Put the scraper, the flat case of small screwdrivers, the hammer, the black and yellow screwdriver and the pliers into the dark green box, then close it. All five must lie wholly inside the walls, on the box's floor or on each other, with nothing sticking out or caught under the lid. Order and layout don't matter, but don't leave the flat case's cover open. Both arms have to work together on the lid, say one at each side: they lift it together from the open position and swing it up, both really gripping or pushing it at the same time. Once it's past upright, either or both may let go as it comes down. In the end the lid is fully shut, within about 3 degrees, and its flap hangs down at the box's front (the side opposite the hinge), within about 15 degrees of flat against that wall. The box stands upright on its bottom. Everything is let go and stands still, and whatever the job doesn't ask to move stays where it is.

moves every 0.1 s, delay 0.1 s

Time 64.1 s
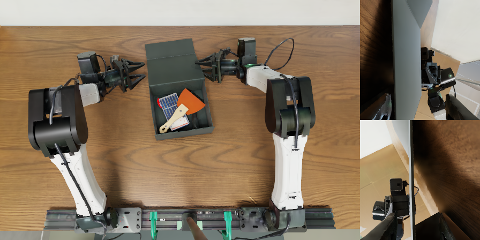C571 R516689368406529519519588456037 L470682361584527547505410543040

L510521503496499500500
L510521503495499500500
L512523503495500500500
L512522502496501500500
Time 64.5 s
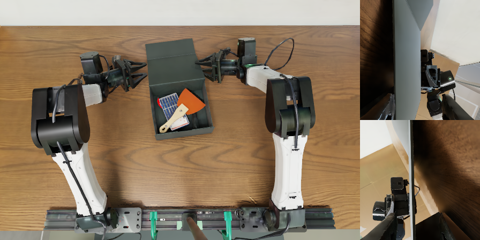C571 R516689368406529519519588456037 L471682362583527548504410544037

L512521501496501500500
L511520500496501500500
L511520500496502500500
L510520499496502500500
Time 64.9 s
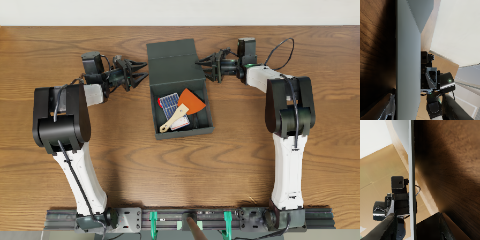C571 R516689368406529519519588456037 L471683363583527549503411545037

L510519499497502500500
L508516497497502500500
L501507500
L494500503
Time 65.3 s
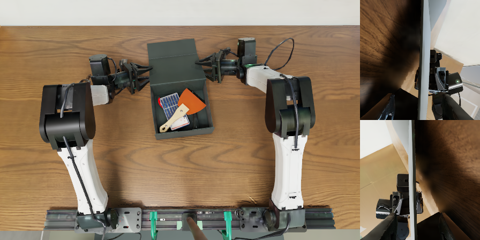C571 R516689368406529519519588456037 L475688362584529545504412548037

L494498504
L496499502
L497500501
L497501500
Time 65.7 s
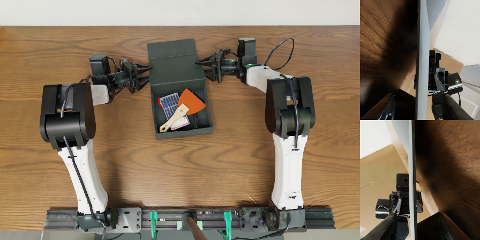C571 R516689368406529519519588456037 L475688362584529545504412548037

L497500500
L497500500
L498500500
L498500500
L498500500
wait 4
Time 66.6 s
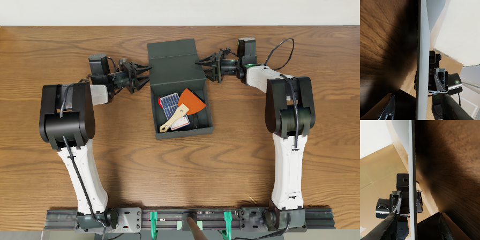C571 R516689368406529519519588456037 L475688363584529546504412547037

R505499502500501500495 L503501501500501500495
R509498503500502500495 L506502502500502500495
R507498502500502500495 L506501502500502500495
R506498502500502500495 L506501501500502500495
R506498501500502500495 L506500500500502500495
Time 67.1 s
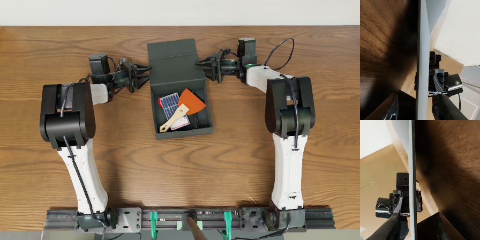C571 R516689368406529519519588456030 L475688363584529546505412548030

R506498501500502500495 L506500500500502500495
R506499501500502500495 L506500499500502500495
R506499501499502500495 L506500499500502500495
R505500500499501500495 L504501499500501500495
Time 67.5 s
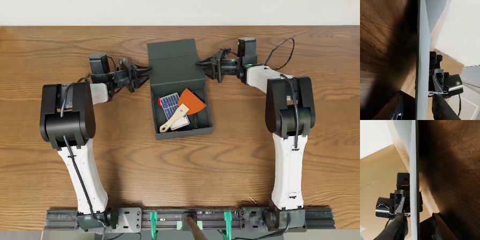C571 R516688369406529519518588457023 L475688363584530545505412548023

R503499499 L503500500
L502500499
L502500500
L502499500
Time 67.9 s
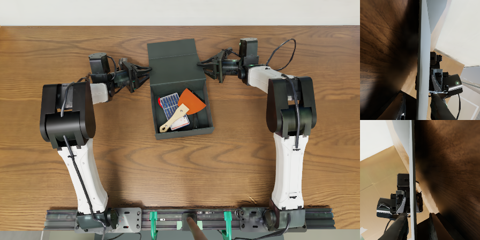C571 R517689369406529520518588456019 L475688363584530545505412548019

L502500500
R499498500500500500495 L502499500501501500495
R499499500500500500495 L502500500500501500495
R500499500500500500495 L501499500500500500495
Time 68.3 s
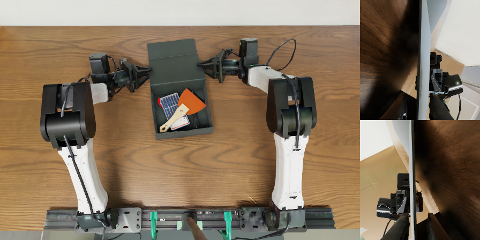C571 R517689369406529520518588456016 L475688363584530545505412548016

R500499500500500500495 L501500499500500500495
R500500500500500500495 L500500499500500500495
R500500500500500500495 L500500499500500500495
R500500500500500500495 L500500499500500500495
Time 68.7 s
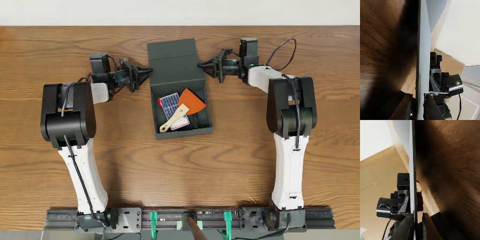C571 R517688369406529520518588456006 L475688363584530545506412547006

hold
hold
hold
R499501500500500500509 L500499499500500499509
R499498501505499501500 L499496501504501500500
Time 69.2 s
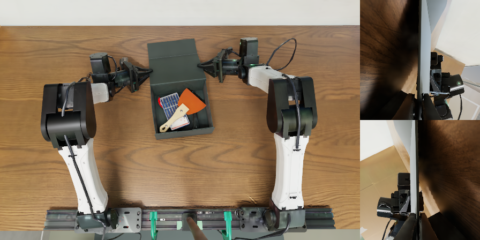C571 R517688369406529520518588456004 L475689363584530545506412547004

R499494503509497501500 L499493502509503501500
R499489504516495502500 L499488503516505502500
R499485505522493502500 L499483503522507502500
R498482504526492503500 L499480502525508502500
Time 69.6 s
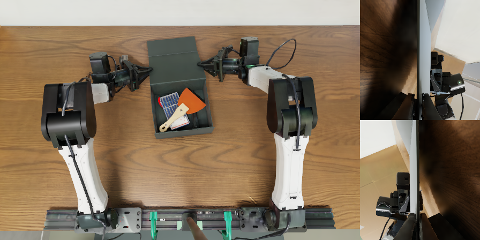C571 R517686370406527522518592464004 L475687365584527547508408538005

R498481501526491504500 L500480499525509502500
R498482498526491504500 L501480495525509503500
R498484495525491504500 L502483492524510503500
R497485493525492504500 L502484490524509502500
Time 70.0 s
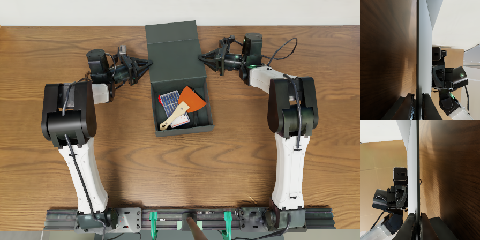C571 R518680373404517523516598493005 L476680367585517549514402510005

R497486491525492503500 L502484488524509502500
R497488490523492502500 L501487486522509503500
R497489489523493501500 L501488486521509505500
R498489488525492500500 L502488485522509507500
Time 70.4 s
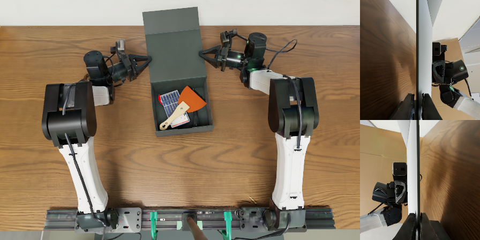C571 R518673372403507522512597521005 L476673367587507549518403482005

R498489487525492498500 L502488484523509508500
R497487485527491498500 L502486482525509508500
R497483484530492498500 L502482482527509509500
R498484482530492498509 L502483480527509509500
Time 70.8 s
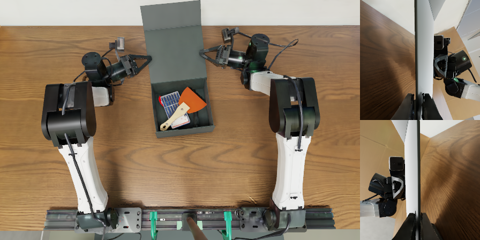C571 R518670371402504520512591541005 L476671365589503546523410463005

R498485481530492498500 L502483479527508510500
R498486480530492498500 L502485478527507509500
R498487479530492498500 L502486477528507509509
R498489479529492498500 L502489477526506509500
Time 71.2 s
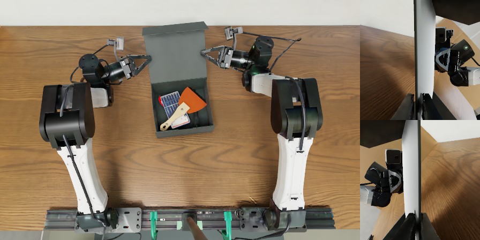C571 R519665367401498517511572568006 L477665361591498541528429436006

R498491479528493498500 L502490477525506509500
R498493478528494497500 L502492476525505510500
R497494478527496497500 L502493476525504510500
R497495477529496496500 L502494475526503511500
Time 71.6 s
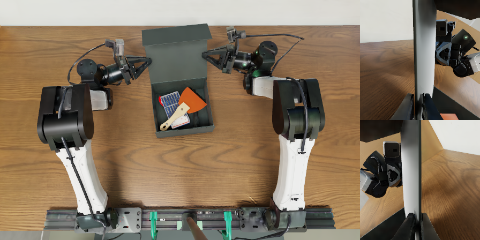C571 R519661362401495513509550586006 L478661356592496538531451419006

R498497477529497496500 L502496475526502511500
R498498477529497495500 L502497475526502511500
R498499478529497495500 L501498475526502511500
R498501478530497496500 L501500476526502511500
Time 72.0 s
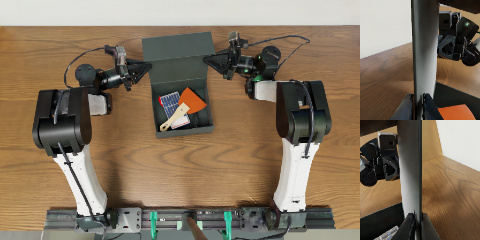C571 R520659356401495512511525596007 L479659350593496537535477409006

R498502478530498496500 L501501476526502511500
R498504479529499496500 L501503476526501511500
R498505480529499496500 L501504477526501511500
R499506484527499495514 L498506479518500508526
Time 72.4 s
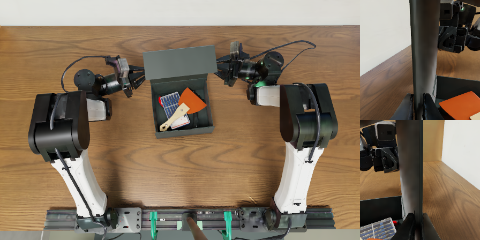C571 R521658350401496510511496599007 L480659344594496534535505406006

R500505488524499494511 L494506481511500505526
R500503489525499494500 L484503482505501505513
R500499489530500494500 L473500484503501507500
R500499489529500494500 L466495485505498508500
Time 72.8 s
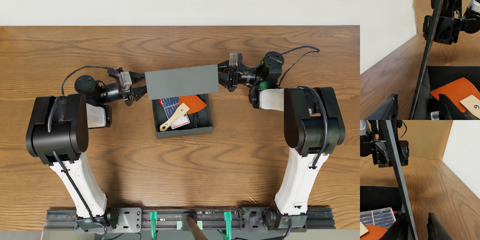C571 R521660345400500508508479597018 L479664338595500531531509405031

R500501490528500494500 L467488484514497509500
R500500492526500495500 L482490473518499510495
R500501494524501496500 L494496465518501509495
R500502496519501497500 L501496463520503509495
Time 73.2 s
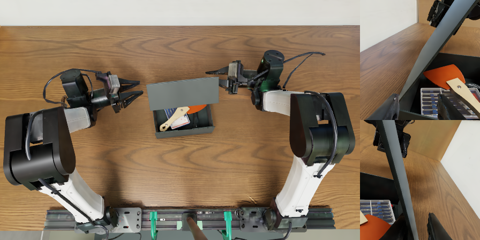C571 R521661342400503508506459591018 L471665331594508534534501406028

R500502499513501497500 L500495475518502507495
R500502500510501497500 L499495479517501507495
R500501500510502498500 L499497480512500506495
R500501501510502498500 L499498480509500506495
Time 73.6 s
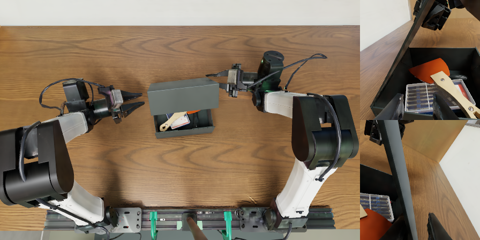C571 R522661340400505508504449586018 L473666322594510531530511405021

R500502501507502498500 L497498484508500506495
R500502501506502498500 L497498488508499506495
R500502501505502499500 L496496493511499506495
R500502501504501499500 L496496492508499505495
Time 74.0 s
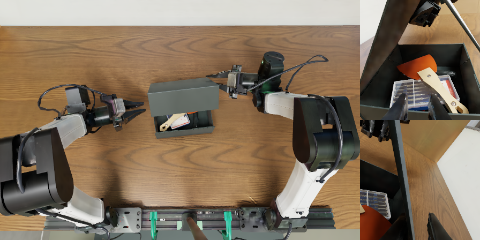C571 R522661339401505509504443582018 L474667317594513530528513405014

R500502501503501499500 L496499490504499504495
R500502501503501499500 L496500490504499504495
R500501501503501499500 L496498492505498504495
R500501502 L496497495505498503500
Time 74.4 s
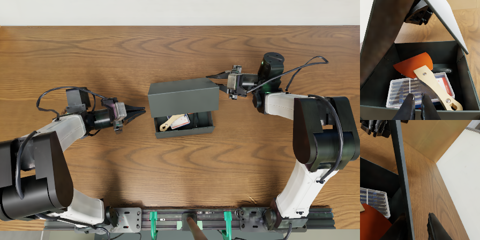C571 R522662339401506509504441581018 L475667314594516529527515405002

R500501502 L495497497503498501500
R500501502 L495498498
R500501502 L495498498
L495498498
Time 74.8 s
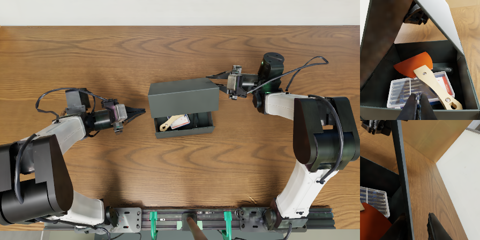C571 R522662339401506509504440580018 L475667313594516530527518405000

L497497498
L498497499
hold
hold
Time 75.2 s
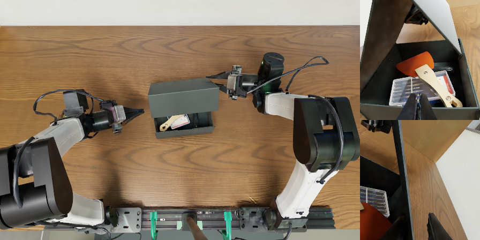C571 R522662339401506509504440580018 L474667313594516531528519406000

hold
hold
R502503497507501497500 L514502500499503501500
R504505494514503495500 L528503501498507502500
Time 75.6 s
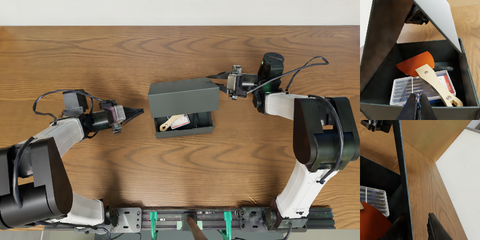C571 R522662339401506510504441580018 L473667313593516532528521406000

R504505491522502494500 L534509495495506501500
R504506490524501494500 L533515489493503500500
R503508490524500493500 L522519480489499499500
R503508489524500493500 L515519475485498498500
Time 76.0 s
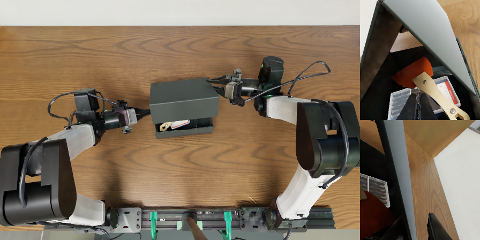C571 R523665337402511514502428570018 L482668312595516527522530407000

R502508490524500493500 L510515476488499499500
R502508490523500494500 L508512479491500500500
R501509490523499494500 L507508484495500500500
R500510489522499494500 L506506488
